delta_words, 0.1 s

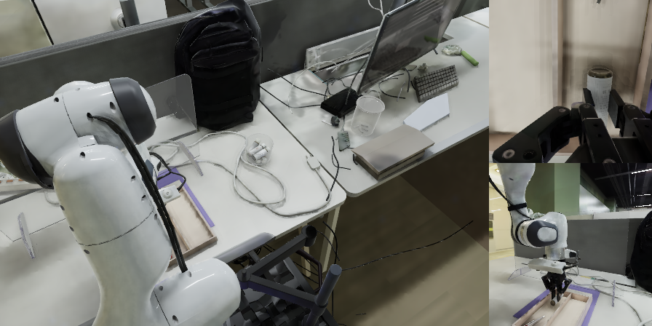R -307 950 619, 1 100 -1, -84 1 -55, 22. Camera 981, 0 75 67, 100 0 0

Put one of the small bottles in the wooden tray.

R right 0 close 18
